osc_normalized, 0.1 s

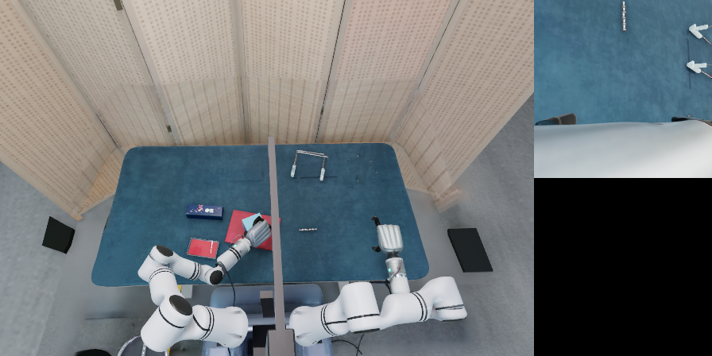R 329 -438 150, 44 39 -81, 88 0 48, 104, tips -23 69 135, -34 161 135, -34 87 88, -48 86 75, -63 84 62. L 400 33 63, 47 19 -86, 38 -93 0, 82, tips 12 84 129, 28 155 138, 35 91 91, 42 91 65, 60 93 55. Camera -105 12 1300, 52 -3 -85, -3 -100 1

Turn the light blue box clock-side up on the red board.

[0.000, 0.000, 0.000, 0.000, 0.000, 0.000, -1.00, 0.000, 0.000, 0.000, 0.000, 0.000, 0.000, 0.000, 0.000, 0.000, 0.000, 0.000, 0.000, 0.000, 0.000, 0.000, 0.000, 0.000, 0.000, 0.000, 0.000, 0.000, 0.28, 0.000, 0.000, 0.000, 0.000, 0.000, 0.000, 0.000, 0.000, 0.000, 0.000, 0.000, 0.000, 0.000, 0.000, 0.000]
